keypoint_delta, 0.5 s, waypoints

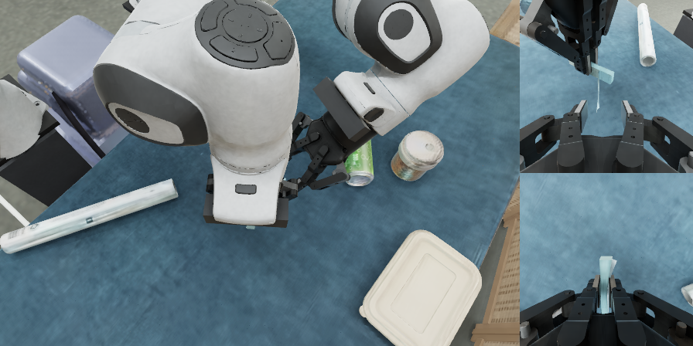R -11 490 192, 0 100 -1, -100 0 6, 9. L 45 501 251, -70 63 -34, -46 -3 89, 40. Camera 599, 0 89 45, 100 0 0

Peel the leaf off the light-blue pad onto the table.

R503503500491500502508500502 L495506495502499492498496500
